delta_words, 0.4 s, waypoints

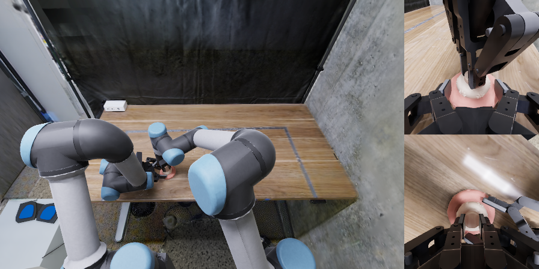R -186 879 570, 0 100 0, -81 0 -59, 20. L -201 901 567, 89 42 19, 20 1 -98, 63. Camera 930, 0 74 68, 100 0 0

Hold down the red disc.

R right 1 up 15 near 1 tipaway 0 close 20 L down 2 near 1 tipaway 0
